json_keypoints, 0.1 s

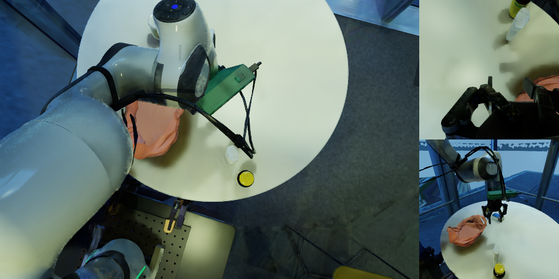R 513 -128 168, -14 -22 -96, -84 54 0, 60. Camera 315 -186 921, 14 4 -99, 30 -95 0
{"arm": {"points": [529.8, -101.2, 283.9, 546.7, -149.5, 168.2, 479.3, -106.3, 168.1]}}

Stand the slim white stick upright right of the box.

{"arm": {"points": [488.5, -138.1, 283.2, 506.8, -178.6, 164.8, 444.7, -128.4, 165.0]}}
